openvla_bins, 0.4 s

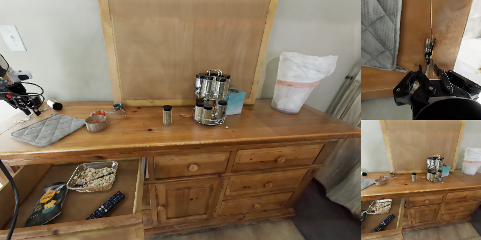R -742 -36 731, -4 74 67, -100 -3 -2, 44. Camera 369, 5 -88 -48

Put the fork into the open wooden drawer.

128 128 128 128 130 129 6
